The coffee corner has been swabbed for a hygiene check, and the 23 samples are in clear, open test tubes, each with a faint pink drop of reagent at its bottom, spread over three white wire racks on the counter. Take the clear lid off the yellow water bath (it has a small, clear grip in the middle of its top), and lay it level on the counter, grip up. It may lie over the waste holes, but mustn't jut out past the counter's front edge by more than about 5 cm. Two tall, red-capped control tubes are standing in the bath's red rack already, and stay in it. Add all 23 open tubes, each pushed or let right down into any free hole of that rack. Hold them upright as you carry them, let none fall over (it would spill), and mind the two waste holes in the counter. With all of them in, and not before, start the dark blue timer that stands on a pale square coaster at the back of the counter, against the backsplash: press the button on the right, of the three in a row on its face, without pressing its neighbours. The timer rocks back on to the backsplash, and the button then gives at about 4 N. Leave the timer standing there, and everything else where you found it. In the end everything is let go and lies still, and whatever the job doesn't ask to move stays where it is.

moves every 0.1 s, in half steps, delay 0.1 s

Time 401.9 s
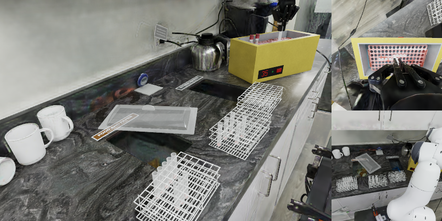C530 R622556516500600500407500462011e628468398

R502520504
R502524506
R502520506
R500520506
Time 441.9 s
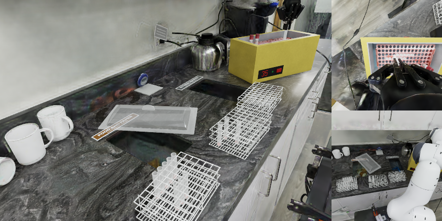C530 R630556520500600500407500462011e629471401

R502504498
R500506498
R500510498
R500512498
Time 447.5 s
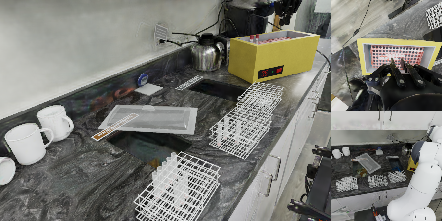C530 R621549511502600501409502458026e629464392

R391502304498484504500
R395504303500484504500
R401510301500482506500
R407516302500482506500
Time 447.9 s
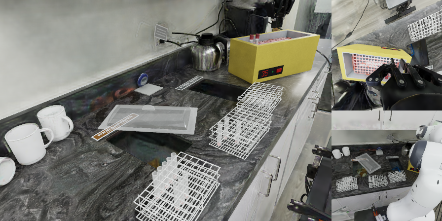C530 R603547487503600499413502450026e634456374

R413526302502480506500
R417534306502478504500
R418540308502478504500
R418542312502478504500
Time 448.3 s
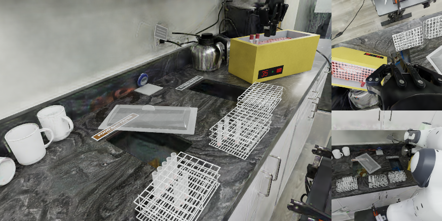C530 R588550461502600499420501440026e642452359

R414542316502478504500
R413542322502478504500
R409542326502482504500
R407542330500486504500
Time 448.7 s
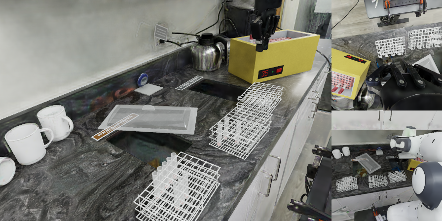C530 R572555435503600500428502431026e647452350

R401542333498492506500
R398542337498494506500
R396542345496496506500
R395542351496496504500
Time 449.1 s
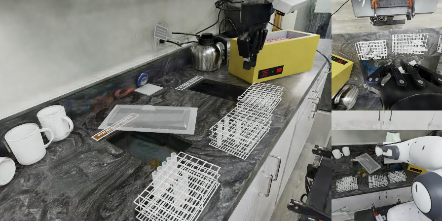C530 R556560411502600502433503426026e648452346

R404550373
R412560392496498502500
R436574427
R456582451494502500500
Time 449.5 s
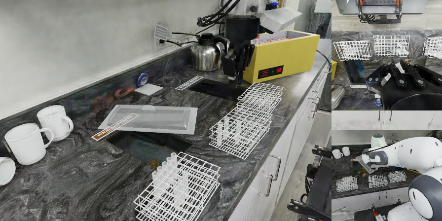C530 R542565392500600503436503423026e644452346

R476578476492504499500
R487572487492504499500
R495560490494504500500
R497550492496504500500
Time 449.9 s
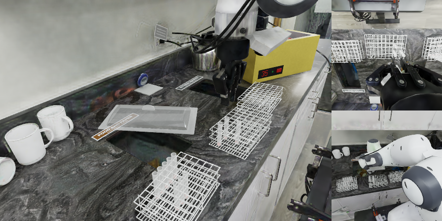C530 R538575388501600502437502423026e636452350

R501538492496504500500
R503532492
R503526492
R503524492
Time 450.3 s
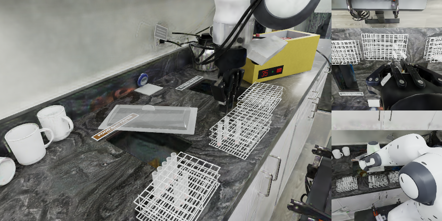C530 R537579388501600501437502423026e633452352

R505520492
R505518492
R505514492
R505514492
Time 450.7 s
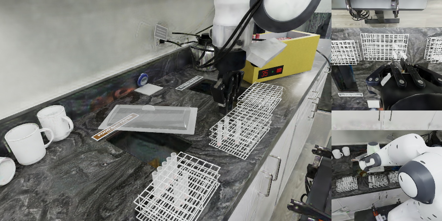C530 R537580388501600501437502423026e632452352

R505514492
R505514492
R506512494
R504508494
R500504496
hold
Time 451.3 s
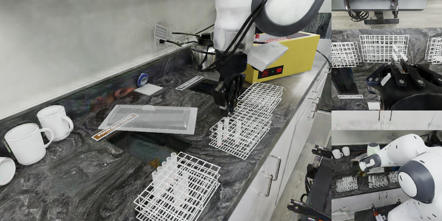C530 R538582387501600500436501424026e632452352

hold
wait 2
R500508500
R500516500
R500526500
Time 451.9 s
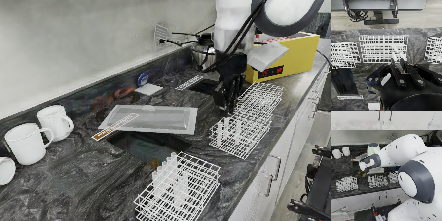C530 R537582387501600500435500424026e631452352

R500534500
R500536500
R500534500
R500528502
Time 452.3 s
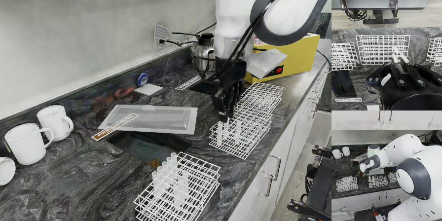C530 R537587387500600500435500424026e629453354

R500520502
R500512504
R502506504
R502502504
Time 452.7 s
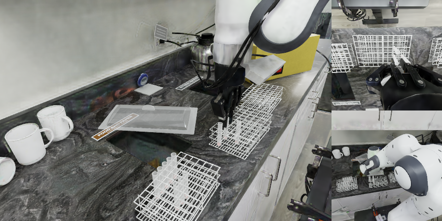C530 R537590387501600499435500424026e627453355

R502500504
R502500504
R502500504
R502500504
R502500504
R502500504
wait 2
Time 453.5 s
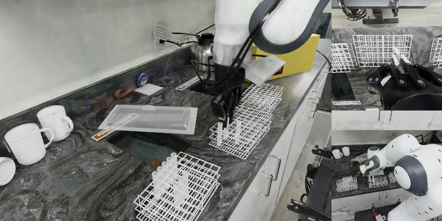C530 R537590387501600500435500424026e626453355

hold
hold
R500500502500500502473
R500500502500500502473
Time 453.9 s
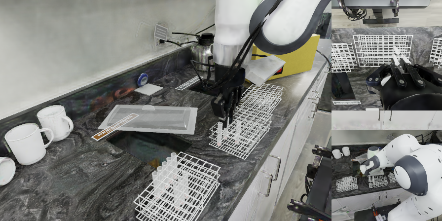C530 R537590387501600500435501424025e626453355

R502500500500500500477
R502498500500500500486
R502498500500500500488
R502498500500500500488
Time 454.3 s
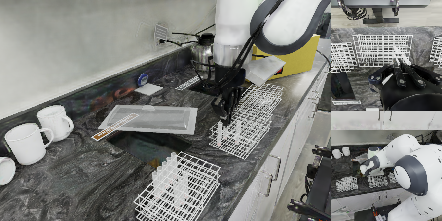C530 R537590387500600500435500424011e627453355

R502498500500500500488
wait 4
R504480500
R506460498
R506442498
R508428495
R506420496
R504418496
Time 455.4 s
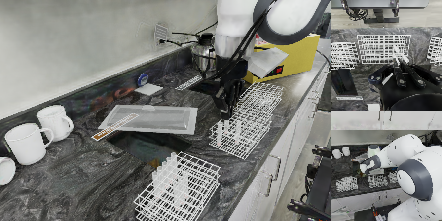C530 R538584387500600501435501424011e631452353

R500416494
R498416494
R500394500
R502372506494500498490
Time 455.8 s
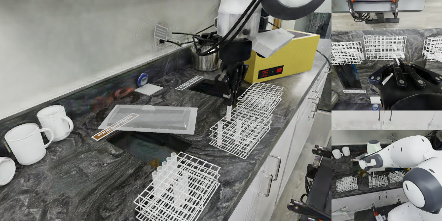C530 R539573387500600503435502424011e639452348

R528378552494506500490
R551392596494514500490
R576424633494518500490
R588446652494518498490
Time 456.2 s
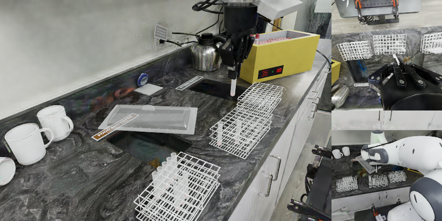C530 R543557396500600503430502428011e646452345

R592460658494516498490
R592464656496516498490
R594462653496516498490
R596462653496514496490
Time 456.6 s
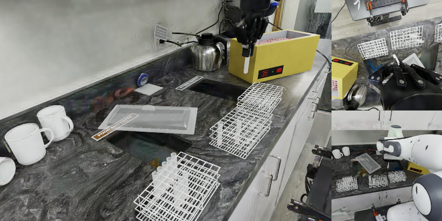C530 R559551420499600502422500438011e649452345

R598462653496510496490
R598464655496506496490
R598468657496504496490
R602470657496502496490
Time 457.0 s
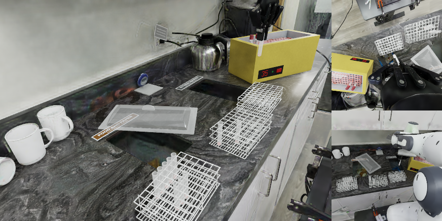C530 R575545442498600502417500445011e649452348

R604472657494502494490
R608472656494502494490
R608474660494502494490
R606478663496502494490
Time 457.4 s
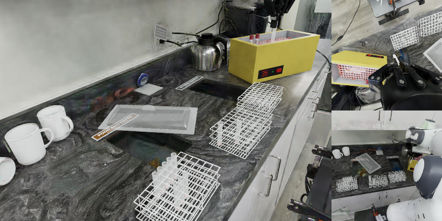C530 R594541463498600502414500449011e646452355

R603486667494504496490
R597492669494508498490
R593496674494508498490
R591500678494508498490
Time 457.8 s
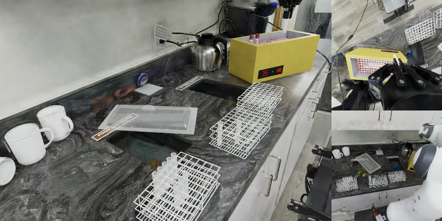C530 R612538485499600503411501454011e641454367

R587502678494508498490
R583502676494508496490
R568524655494506496490
R552546635494502496490
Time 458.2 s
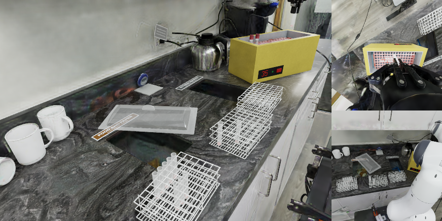C530 R629537506499600502407500462011e634460384

R523568597
R505576566496494498490
R491568541498494500490
R484554529500492500490
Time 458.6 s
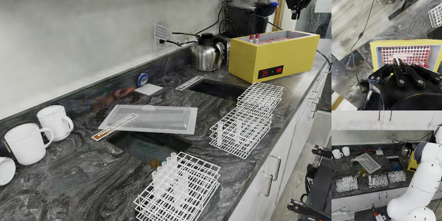C530 R636547518501600499406501465011e632468398

R486540525502492502490
R485532519502492502490
R485528517502494504490
R485526513502494504490
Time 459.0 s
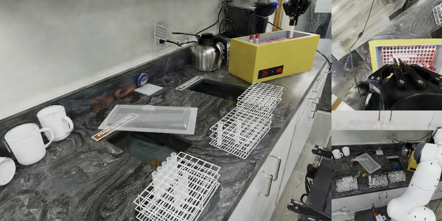C530 R636552520502600499406501465011e630470400

R485524513502494504490
R485522513502492504490
R485518513500492504490
R485516511500492504490
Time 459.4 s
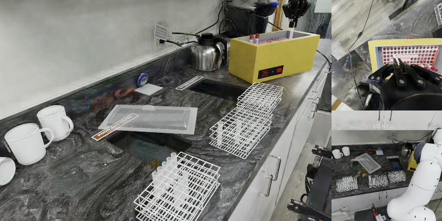C530 R636554520502600499406501465011e630470401

R485512513502494502490
R485512513502494502490
R485510513502494502490
R485510511500494502490
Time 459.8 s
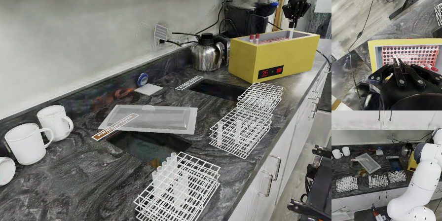C530 R636554520501600499406501465011e630471401

R485510511500494502490
R489506509
R493502509
R497498508
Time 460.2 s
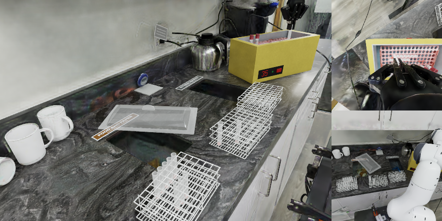C530 R634556520500600499407500463011e630471402

R500494506
R502496504
hold
R504500498
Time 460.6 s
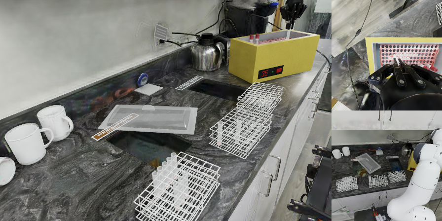C530 R633556522501600500407501462011e629472402

R504500498
R504500496
R504500496
R504498496
R502500496
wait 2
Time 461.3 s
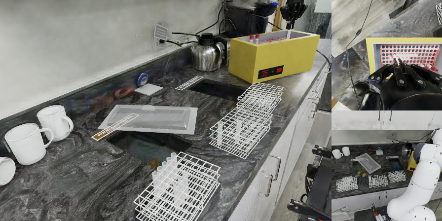C530 R634556521501600500407500463011e629472402

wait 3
R500500500
R500502502
R500506502
R500508502
R500512502
R500514502
R500516502
R500518502
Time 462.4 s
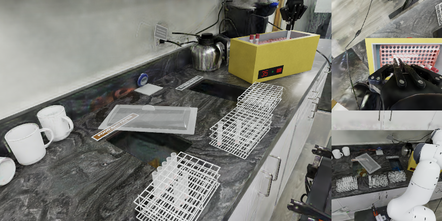C530 R634557521501600499407500463011e629472403

R500520502
R500522502
R500520504
R502522504
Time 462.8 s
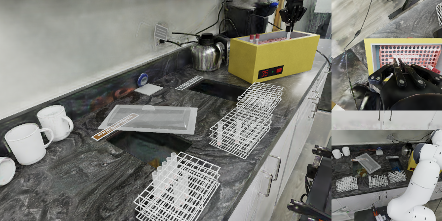C530 R633559521501600498407500463011e629473403

R502524502
R502522502
R500524502
R500526500
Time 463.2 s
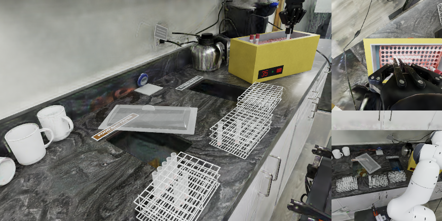C530 R634561521501600498407500463011e629473404

R500526500
R500526500
R498526500
R498524500
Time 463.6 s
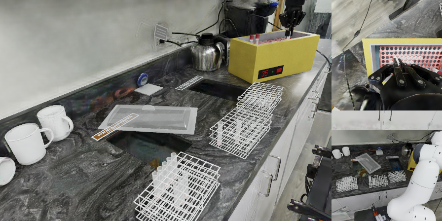C530 R634563521501600497407500463011e629474405

R498526500
R498528498
R498526498
R498520498
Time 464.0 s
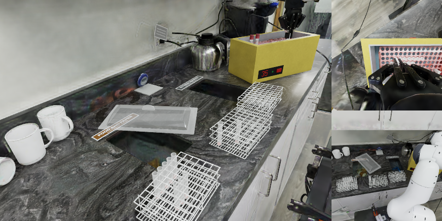C530 R634566521501600497407500463011e628474405

R496514498
R496510498
R496510498
R498508498
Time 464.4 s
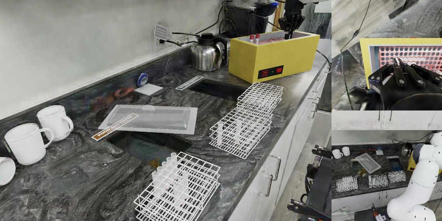C530 R634568522501600498407500463011e628475405

R498502496
R498498496
R498498494
R498498494
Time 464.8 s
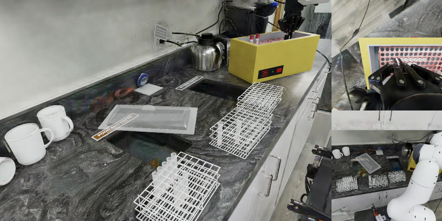C530 R634568522501600499407500463011e628474405

R498498496
hold
hold
hold
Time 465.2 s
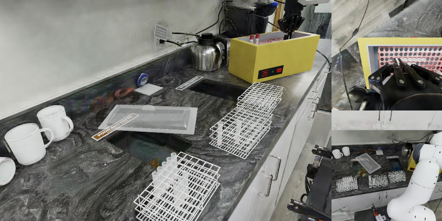C530 R633568521500600500407500462011e628474404

hold
hold
hold
hold
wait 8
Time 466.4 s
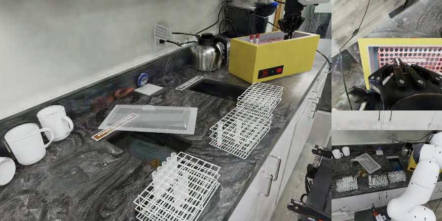C530 R634568521500600499407500462011e628474404

hold
R500500500500500500515
R500500500500500500515
R500500500500500500515
R500500500500500500507
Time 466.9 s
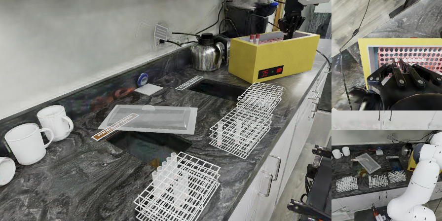C530 R634568521500600499407500462023e629474404

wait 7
R500474500
R500450500
R489408485
R478374470
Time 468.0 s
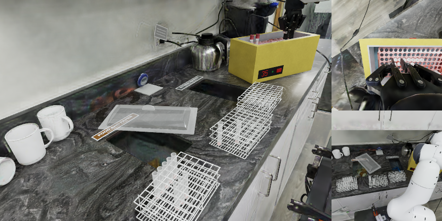C530 R633565520500600499408500462026e629472403

R450392425502496500500
R423420387502490500500
R403460353500488500500
R393488329500486500500
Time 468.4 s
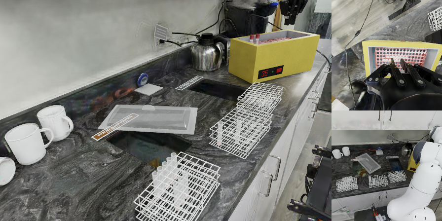C530 R627549512501600499409501458026e631465393

R395502323502486502500
R399506323504488504500
R405512323504486506500
R411514322506484506500
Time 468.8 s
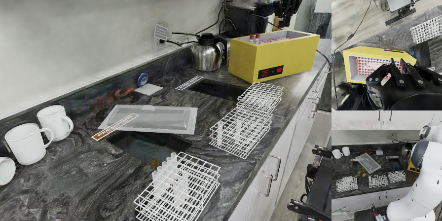C530 R611547488502600497413501450026e635456374

R417524324506482506500
R419530326506482506500
R419534328506482506500
R417536332506482506500
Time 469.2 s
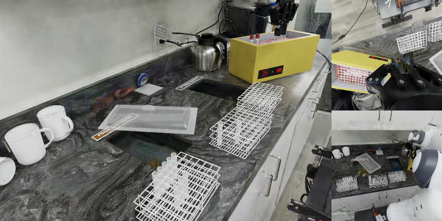C530 R597550462502600497419500441026e644452358

R415536334506482506500
R412536338504482506500
R408536342504484506500
R404534347504486506500
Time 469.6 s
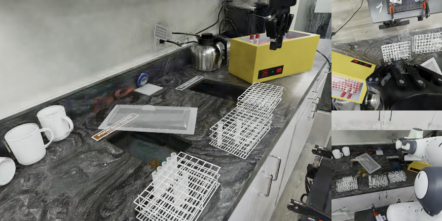C530 R584554436503600498427501432026e652452346

R398534347502492506500
R392534348501494508500
R389534350501498508500
R387534354499498508500
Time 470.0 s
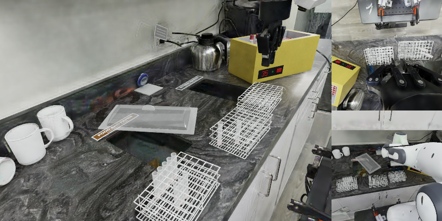C530 R570559413504600500433503426026e655453341

R387534360499498508500
R386534368497498508500
R398546391496500506500
R407558411494502504500
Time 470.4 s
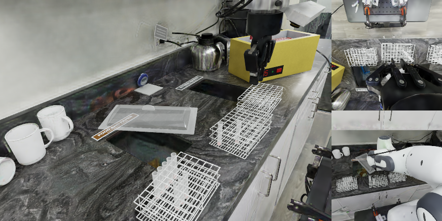C530 R555563392502600502436503423026e654453340

R429570441494504504500
R445576464492504505500
R460572481492506505500
R471564490492506503500
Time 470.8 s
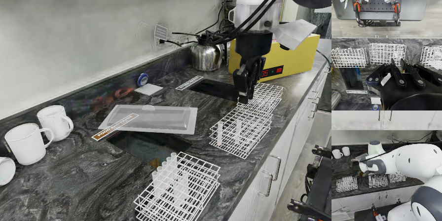C530 R547571383502600503438503422026e647452342

R477552492494506502500
R479542492494506504500
R479534494496506504500
R481528493496506504500
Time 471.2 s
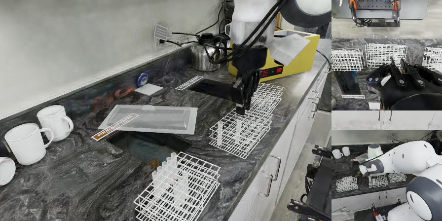C530 R546578382502600502438503422026e642452345

R481524493496506504500
R484520495496506504500
R484516495496506504500
R484514495496506504500
